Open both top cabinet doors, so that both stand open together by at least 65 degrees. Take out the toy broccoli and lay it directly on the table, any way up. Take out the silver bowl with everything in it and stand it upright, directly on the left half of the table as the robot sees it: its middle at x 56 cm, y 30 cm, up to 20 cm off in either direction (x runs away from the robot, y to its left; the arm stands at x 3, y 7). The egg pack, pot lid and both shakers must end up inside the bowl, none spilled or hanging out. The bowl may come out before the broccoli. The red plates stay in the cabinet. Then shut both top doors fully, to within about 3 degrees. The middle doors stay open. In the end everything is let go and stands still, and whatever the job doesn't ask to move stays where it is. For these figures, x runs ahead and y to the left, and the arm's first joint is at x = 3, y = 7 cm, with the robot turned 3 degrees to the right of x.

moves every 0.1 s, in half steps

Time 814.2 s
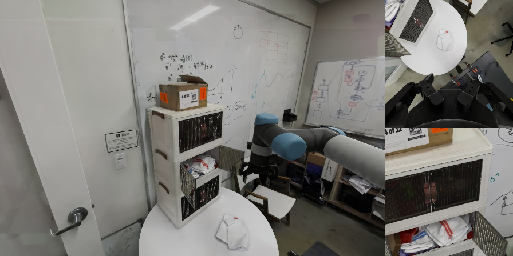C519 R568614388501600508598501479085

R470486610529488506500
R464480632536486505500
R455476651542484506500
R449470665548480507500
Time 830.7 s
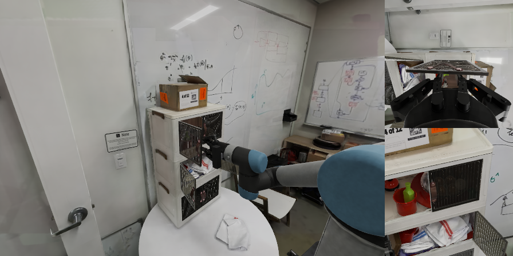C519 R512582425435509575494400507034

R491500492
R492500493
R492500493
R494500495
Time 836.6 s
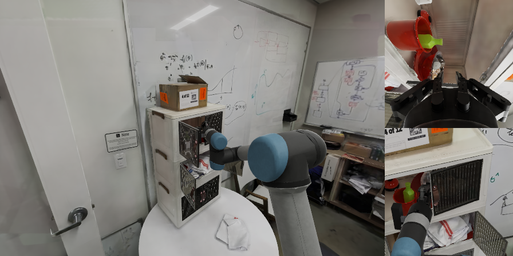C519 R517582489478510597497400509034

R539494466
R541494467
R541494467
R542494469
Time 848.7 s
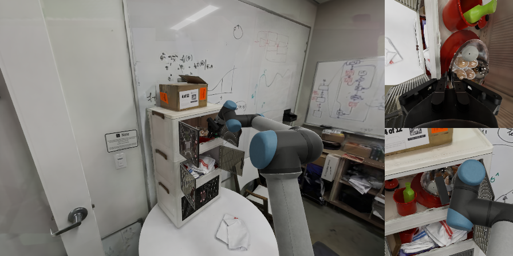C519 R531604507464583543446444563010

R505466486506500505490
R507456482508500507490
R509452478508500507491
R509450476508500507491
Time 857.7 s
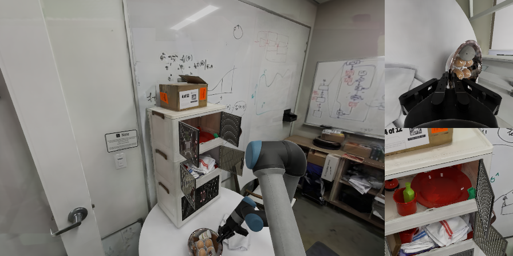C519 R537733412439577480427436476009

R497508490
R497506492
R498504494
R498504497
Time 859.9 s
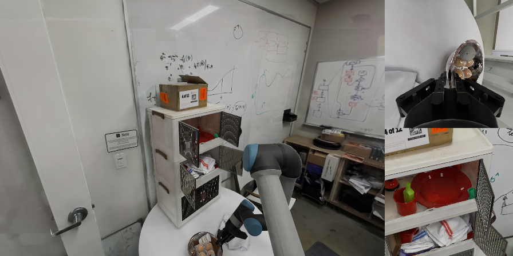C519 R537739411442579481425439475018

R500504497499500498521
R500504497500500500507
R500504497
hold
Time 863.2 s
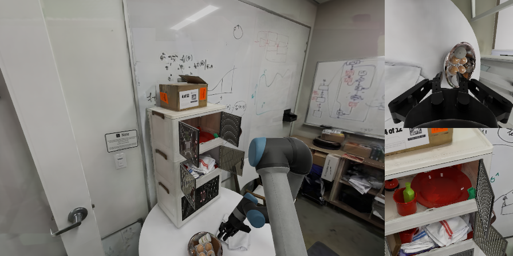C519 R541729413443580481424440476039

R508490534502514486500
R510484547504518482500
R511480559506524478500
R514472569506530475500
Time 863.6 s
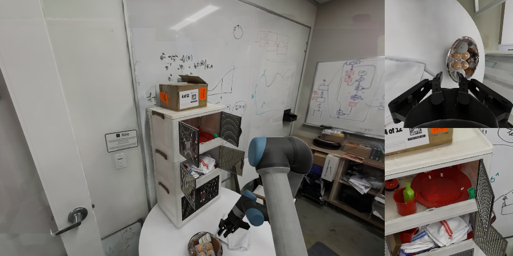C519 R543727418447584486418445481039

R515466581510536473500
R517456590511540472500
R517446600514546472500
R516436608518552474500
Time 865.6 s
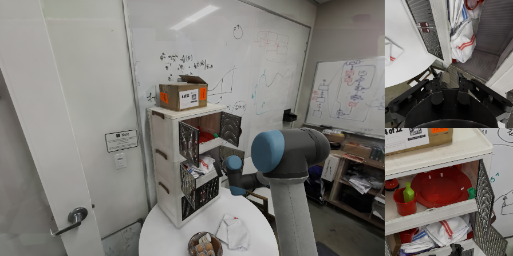C519 R552647479500558581470422556039

R505280514559560566500
R507288502560554567500
R507296492557548567500
R508308484556544565500
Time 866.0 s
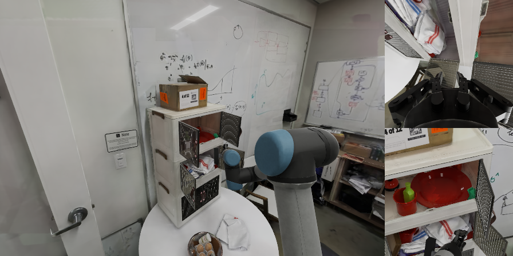C519 R554622480508538592505407538039

R509322478553538565500
R510336473549532563500
R510352470546528558500
R509370468541522552500
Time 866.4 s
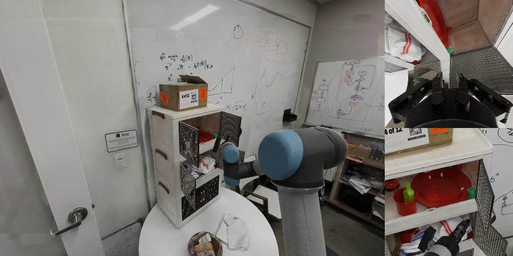C519 R555602477515521597534407515039

R507388470536518545500
R507406472531514539500
R505426476524510532500
R501446482517508522500
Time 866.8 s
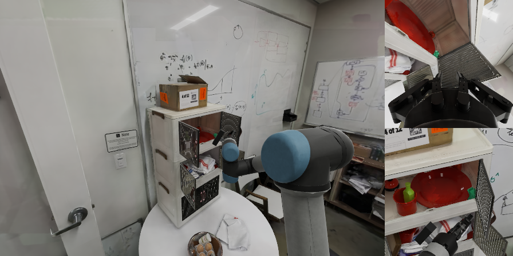C519 R557591474519511598549413500039

R499466488511504514500
R497478492506502508500
R496488495504500505500
R495492496
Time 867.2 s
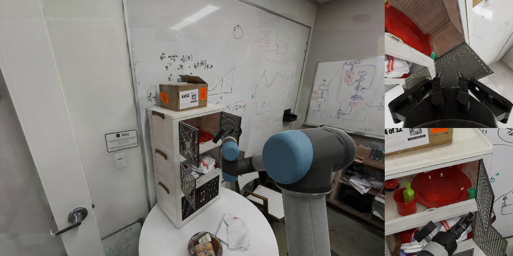C519 R557588473520509598553415497039

R495494496
R495496496
R496496498
R496498498
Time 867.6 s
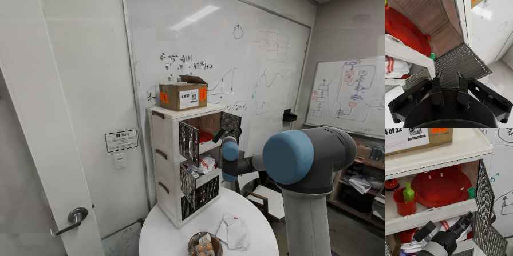C519 R557587473520509598554416497039

hold
hold
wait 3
R498502511498502501500
R492508536496506508500
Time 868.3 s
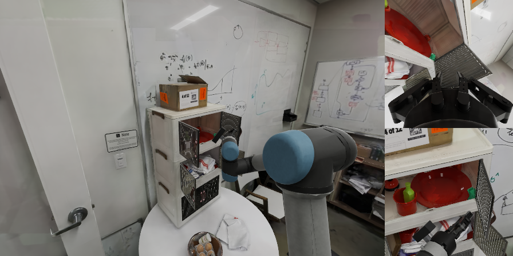C519 R557587473519509598554416497039

R484514572493512518500
R472526613490518530500
R462536650487526540500
R451546676487532547500
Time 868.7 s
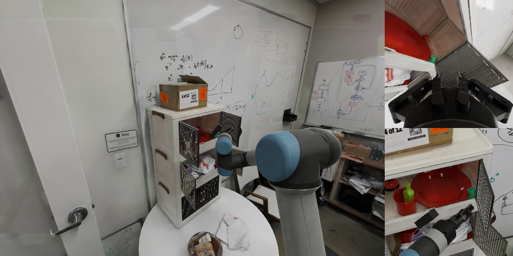C519 R554589485524514596563422496039

R443554687487538550500
R440562687488542551500
R437564674491544549500
R440566654493544545500
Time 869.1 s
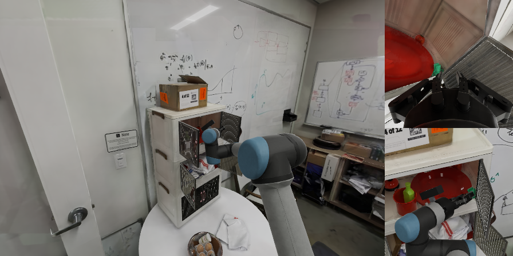C519 R546595507535525590576437488039

R445562631496540538500
R454554602498536531500
R467544572500528523500
R479532546500518513500
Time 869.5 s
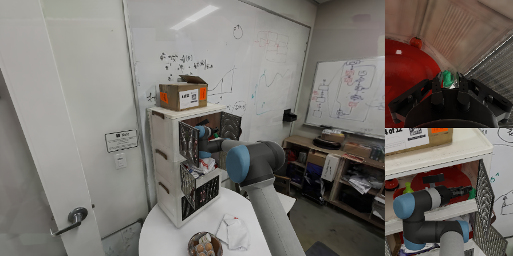C519 R541600520544531584582448476039

R488522527500510507500
R495516514500506503500
R498512507
R500510503
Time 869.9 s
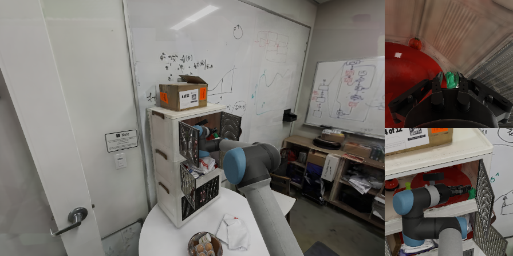C519 R540602522546532583582450473039

R500510503
R500510503
R501508502
R500504500
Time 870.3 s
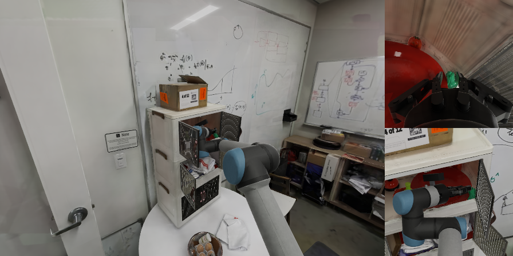C519 R540603523547533582582450473039

hold
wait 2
R506504508498502501500
R512510516497504502500
R519516526495506504500
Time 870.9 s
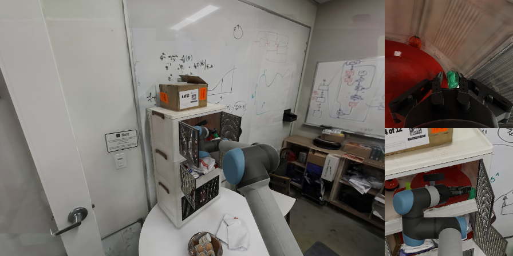C519 R540604523547533582582450473039

R525520531495508504500
R529522533494510505500
R531522535494510505500
R527518530495510504500
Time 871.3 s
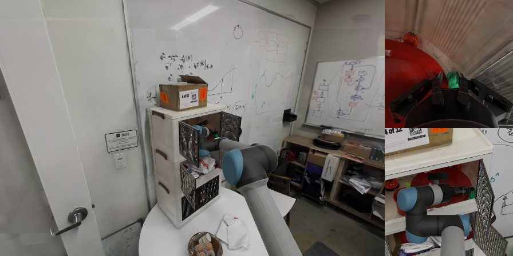C519 R542606527549536579582451472039

R524514525497508502500
R519510518498506501461
R514506512498504501461
R512502506498502501461
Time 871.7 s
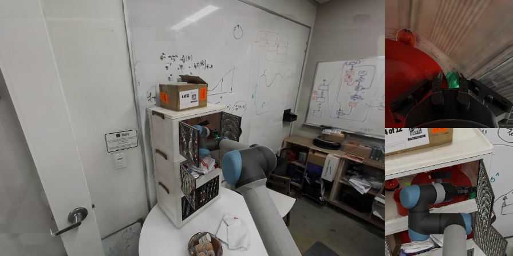C519 R544608529551537578582451470033

R511500504
R508502504500500500473
R508500504500500500476
R507500502500500500476
R507502502500500500476
R507502502
R507502502
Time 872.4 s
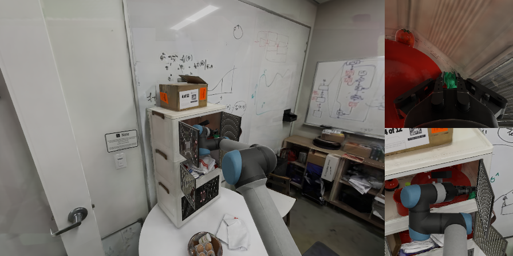C519 R544608529551537578582451470024

R506502501
R506502501
R498490501500496497490
R494480502504492495490
R487468502508488494490
R484460502510484493490
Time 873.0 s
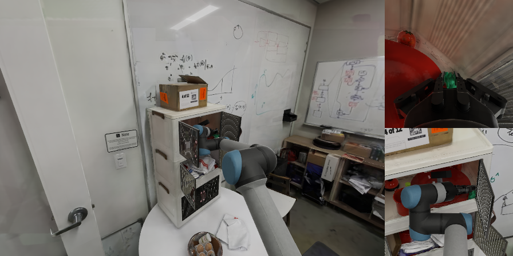C519 R543606530549536579582450472024

R481456494513478490490
R476456485513474488490
R475458476512468486490
R475458469514466485490
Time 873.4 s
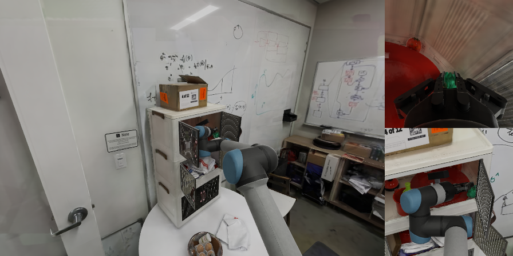C519 R541603529543531585582448477024

R475460466512464483490
R475462464512464483490
R474462462512464483490
R474462462512464483490
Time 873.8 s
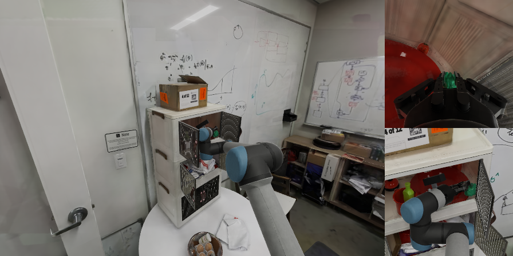C519 R538600526532524592581443487024

R474462462514464482490
R474462462515464484490
R474462462515464484490
R473462460514464485490
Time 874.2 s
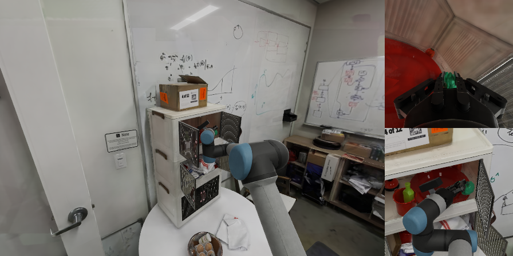C519 R535596521517517597578437497024

R475462459512464483490
R475464459512464483490
R475464459512464483490
R475464459514464482490
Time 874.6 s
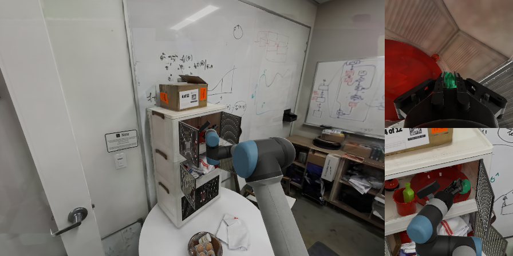C519 R532593517503512599573432505024

R476464461514464482490
R478466464512470486490
R480470470510474487490
R486476478508482491490
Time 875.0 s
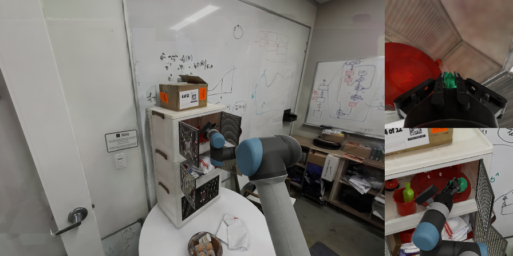C519 R529590513491507599567427512024

R491480484506488495490
R494484489503494498490
R497488492
R498488494
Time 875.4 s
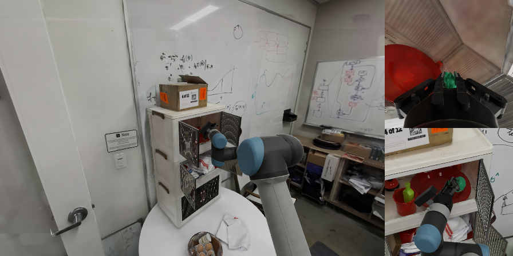C519 R528589512487506599566426513024

R499490496
R499492496
R500494497
hold
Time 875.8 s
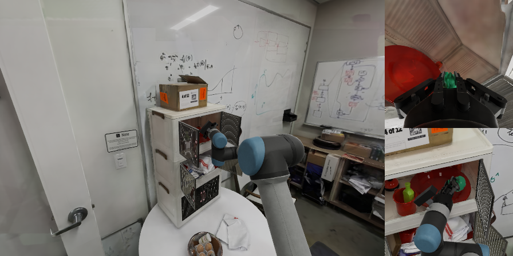C519 R528588511487506599566426513024

hold
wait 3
R503502488497502492490
R514506452485508474490
R533512401472514449490
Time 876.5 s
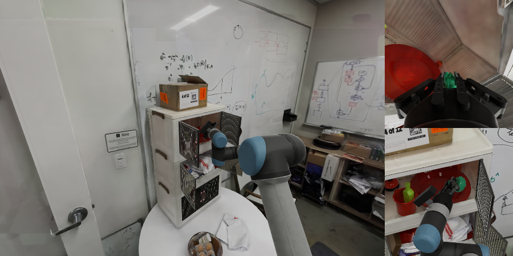C519 R529588511488507599565425513024

R550522350459518425490
R562528319454516415490
R559530331457512422490
R546524374470508443490
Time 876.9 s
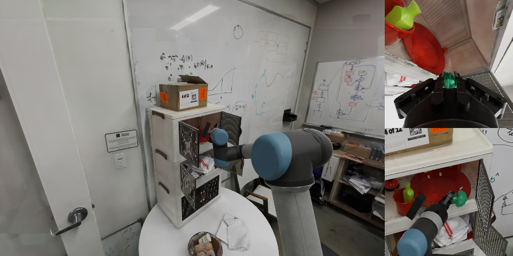C519 R536590491501527596538411524023

R529516418481504464490
R515508456490502480490
R506504478496502491490
R502502489
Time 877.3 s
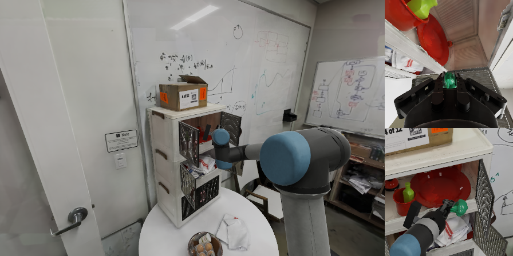C519 R539592484506532595528409529023

R498502494
R498500497
hold
hold
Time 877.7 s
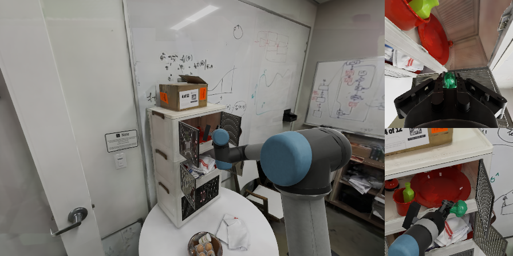C519 R538592483506532594528409529023

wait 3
R504528505494500502490
R511606512478504507490
R527722512454510515490
R527712510457510512490
R548820491434520519490
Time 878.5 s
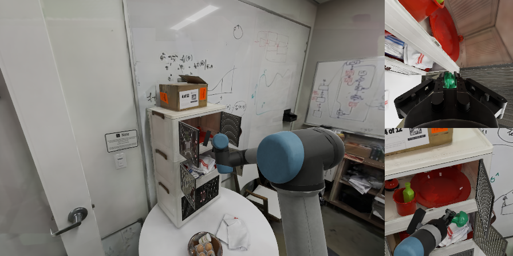C519 R540610484507544589532414540023

R540756487446516515490
R565860449424530522490
R554786452438524517490
R545718457452520513490
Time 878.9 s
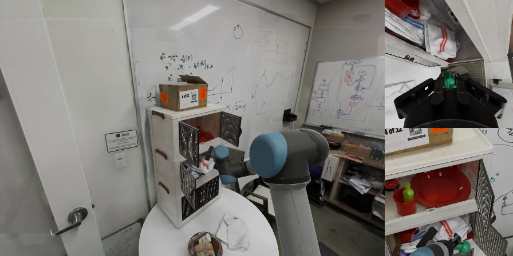C519 R545645481510567574543430557023

R567798405433534517490
R555736419447528512490
R546690431456524511490
R570772366432540513490
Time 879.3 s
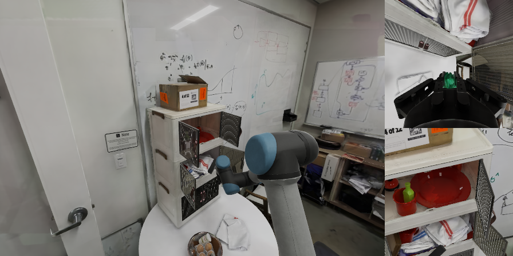C519 R551670473513580558552444565023

R557718385446532511490
R547676403456526508490
R569740329433544510490
R555690357446536508490
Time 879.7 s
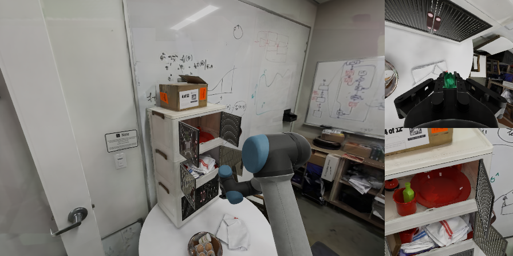C519 R558698458516592535564464568023

R577752268422556509490
R559696309438546507490
R546644351452534503490
R551656297441544501490
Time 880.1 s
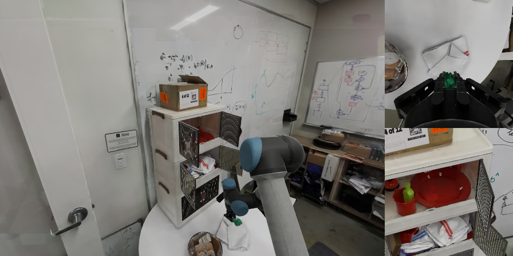C519 R565722436517598507577483562023

R555660252430554497490
R548634283439546498490
R544618275439548495490
R533584316451538494490
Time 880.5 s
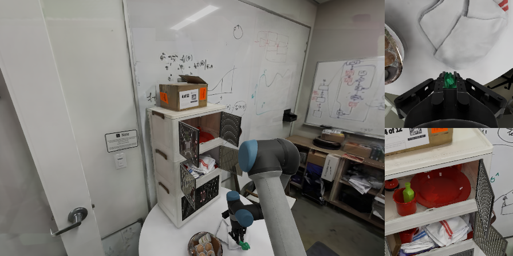C519 R570737414516597482586495550023

R522556369465528496490
R514534415478518497490
R509520451487510500490
R505512474493506500490
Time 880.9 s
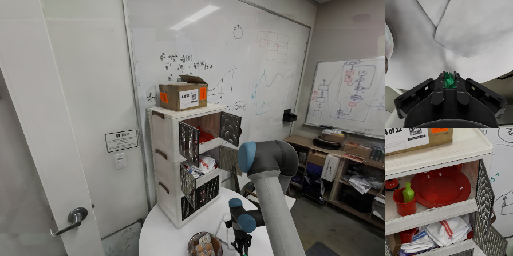C519 R572743399515593467591499541023

R504508485
R503506490
R502504493
R502502496
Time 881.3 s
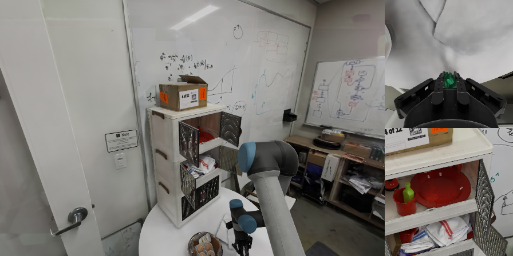C519 R572744397515593466592500540023

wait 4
R500504503
R500512503
R500518503
R500522503
